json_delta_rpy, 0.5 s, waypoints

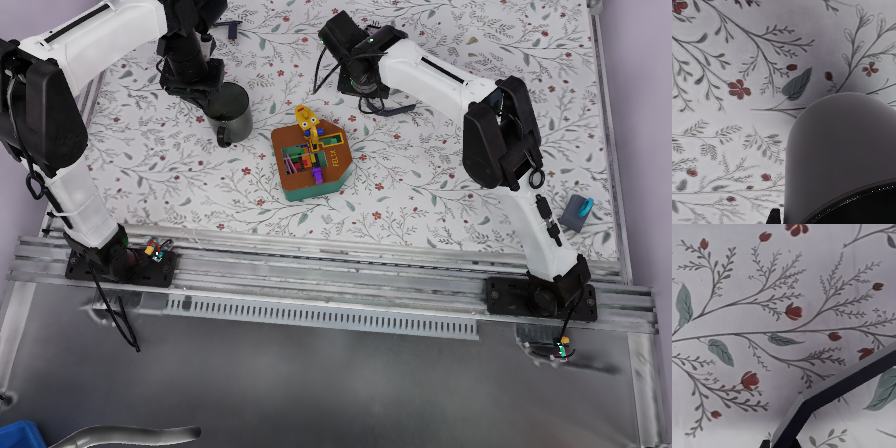R 425 -42 42, 47 -3 -88, -10 -99 -2, 7. L 311 267 110, -5 2 -100, 0 -100 -2, 6. Camera -154 -21 854, 31 2 -95, 8 -100 1

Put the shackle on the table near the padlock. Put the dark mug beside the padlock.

{"right": {"position": {"x": -6.9, "y": 5.9, "z": -8.0}, "rotation": {"roll": -1.1, "pitch": -1.9, "yaw": -2.3}, "grip": 0.00}, "left": {"position": {"x": -13.0, "y": -19.8, "z": 4.4}, "rotation": {"roll": -1.0, "pitch": -3.5, "yaw": 17.3}, "grip": 0.00}}
